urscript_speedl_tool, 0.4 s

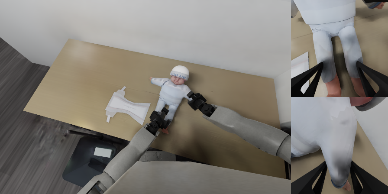R 337 862 371, -16 68 71, 70 -43 57, 56. L 121 910 244, 40 72 56, 81 1 -59, 89. Base. Head 0 66. Camera 976, 0 92 40, 100 0 0

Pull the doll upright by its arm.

speedl(in_tool([0.007, -0.020, -0.054, -0.52, 0.29, -0.30]), a=5) # right
rq_move(210) # right
speedl(in_tool([-0.001, 0.003, 0.004, -0.01, 0.02, 0.01]), a=5) # left
rq_move(2) # left
set_base([0.000, 0.000, 0.000])
set_head([0.00, 0.00])
